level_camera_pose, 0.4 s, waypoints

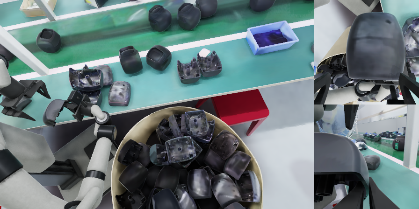R -450 608 282, -97 -12 22, 21 10 97, 7. L -471 521 230, 16 97 -19, 24 15 96, 90. Camera 752, -9 92 39, 100 10 0
R388652320403488522521510597007 L382630307516597481524515596090

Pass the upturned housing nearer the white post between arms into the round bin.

R400659307407526525527504596000 L369637311515589457490545589090
